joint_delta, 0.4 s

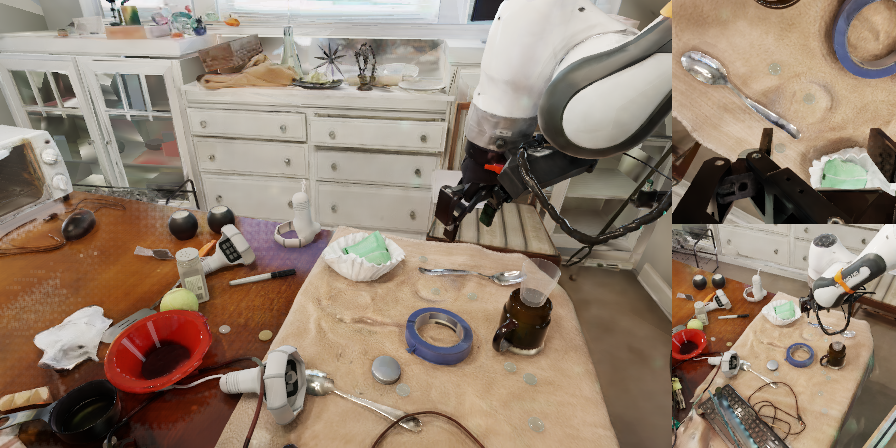R joints -57 -6 54 -145 -6 148 33, 482 -50 172, 10 -14 -98, 52 85 -7, 70. Camera 383 528 511, 44 -73 -52, -85 -52 0

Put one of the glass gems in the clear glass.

R496724451601326475404499
